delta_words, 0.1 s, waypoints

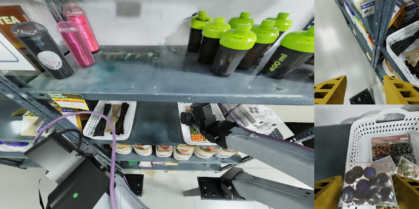R 182 484 339, -1 63 77, 100 7 -4, 71. L -293 386 107, -69 64 34, 49 6 87, 48. Camera 603, -1 75 66, 100 1 0

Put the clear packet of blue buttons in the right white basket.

R right 44 down 63 near 30 tipnear 7 ccw 11 tipleft 1 close 2 L left 1 near 1 tipaway 0 open 1
